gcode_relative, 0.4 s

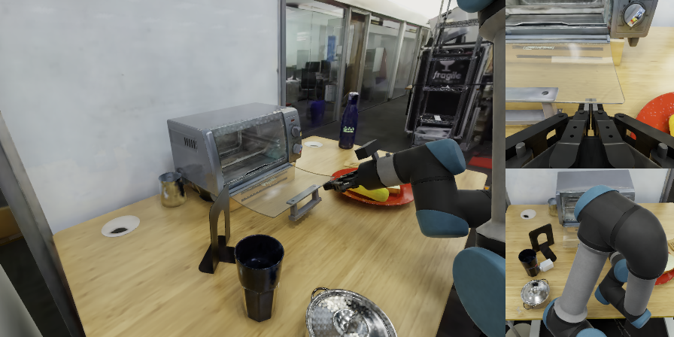R 501 -82 64, 84 9 -53, 10 -99 0, 1. Camera 165 494 401, 70 -59 -41, -65 -76 -2

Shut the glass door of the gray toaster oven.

G91 G1 X19.6 Y2.6 Z71.7 A-0.3 B2.9 C-0.1 S0.3
